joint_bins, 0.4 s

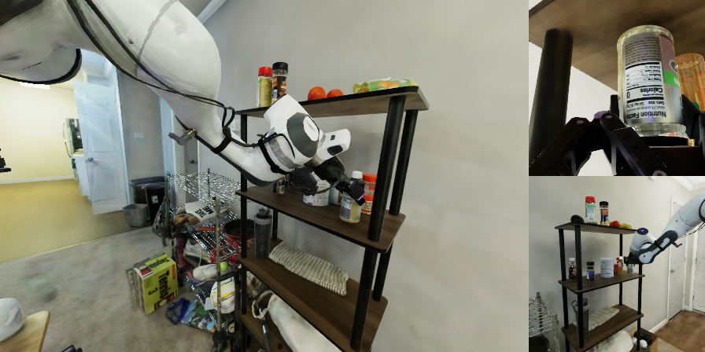R joints -16 28 2 -92 -42 161 54, 814 -205 82, 61 -37 -70, 53 85 2, 55. Camera 289 -383 247, 67 71 -22, 73 -68 2

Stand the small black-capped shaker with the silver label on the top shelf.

127 128 129 128 127 128 128 44
